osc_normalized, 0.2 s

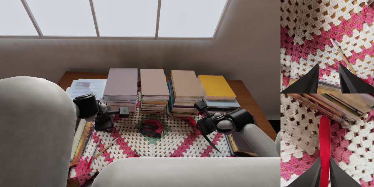R 423 -234 62, 40 20 -90, 45 -89 1, 13. L 387 198 110, 4 -14 -99, -98 -18 -2, 30. Base. Camera 61 61 672, 69 0 -72, 0 -100 0

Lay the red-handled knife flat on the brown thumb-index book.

[-0.062, -0.077, 0.142, -0.005, 0.002, -0.035, 1.00, -0.013, 0.009, -0.014, 0.004, -0.005, -0.149, 0.34, 0.000, 0.000, 0.000]
